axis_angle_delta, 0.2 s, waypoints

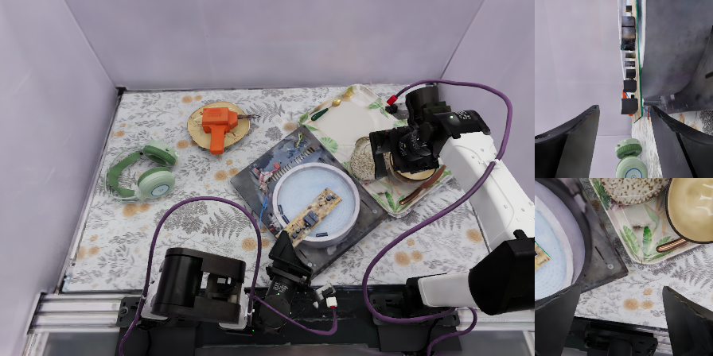R 289 -266 180, 40 6 -91, 15 -99 0, 84. L 143 -4 96, 91 -41 -4, -6 -5 -100, 52. Camera -127 25 847, 51 2 -86, 0 -100 -2

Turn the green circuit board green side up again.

right position: 0.0 0.0 0.0; rotation: -0.15 0.62 0.77 0.1; gripper: 8.4
left position: 0.3 -0.5 -0.4; rotation: 0.87 -0.22 -0.44 2.2; gripper: 5.2
